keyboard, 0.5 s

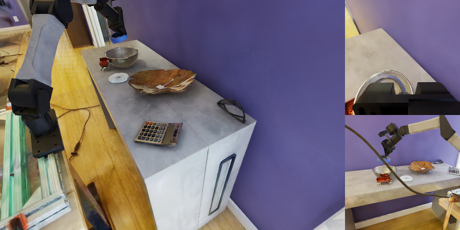R -269 255 1004, 27 61 75, 96 -19 -20, 9. Camera 433, -2 64 77, 100 4 0

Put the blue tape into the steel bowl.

> d2 f49 w15 k1 x9
